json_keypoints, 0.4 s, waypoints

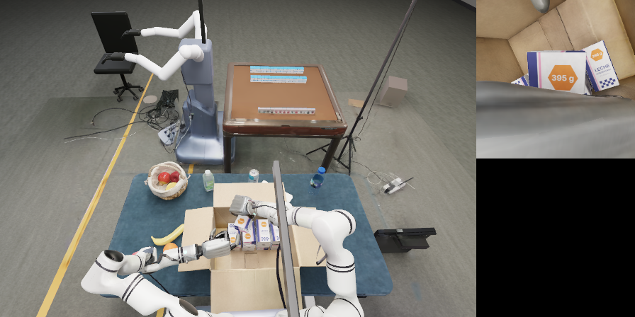R 418 13 280, -19 -24 -95, 42 86 -30, 60, tips -26 90 123, -43 139 142, -39 72 81, -50 83 67, -67 79 58. L 336 100 298, 73 -26 -63, -31 -95 3, 87, tips 27 74 134, 48 149 144, 39 75 76, 52 82 65, 66 79 53. Camera -119 77 1277, 66 -3 -75, -3 -100 1
{"right": {"points": [441.0, 41.9, 394.1, 401.3, -21.1, 291.9, 434.3, 47.1, 267.9], "thumb": [-26.2, 90.4, 123.3], "index": [-42.6, 139.3, 141.7], "middle": [-39.5, 72.3, 81.3], "ring": [-50.4, 82.6, 66.7], "little": [-66.5, 78.6, 58.2]}, "left": {"points": [248.4, 130.9, 373.8, 320.0, 49.3, 299.8, 352.7, 150.8, 296.5], "thumb": [26.6, 74.0, 133.7], "index": [47.6, 148.6, 144.5], "middle": [38.7, 74.5, 75.7], "ring": [52.5, 82.2, 64.7], "little": [65.9, 79.2, 53.0]}}

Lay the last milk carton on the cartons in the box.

{"right": {"points": [433.8, 90.1, 314.6, 415.7, 35.3, 208.1, 421.0, 65.6, 196.7], "thumb": [-26.3, 90.0, 123.7], "index": [-42.6, 139.0, 141.7]}, "left": {"points": [290.8, 179.0, 405.0, 358.0, 125.0, 303.9, 354.9, 238.6, 305.1], "thumb": [26.5, 74.5, 133.5], "index": [47.7, 148.0, 144.5]}}
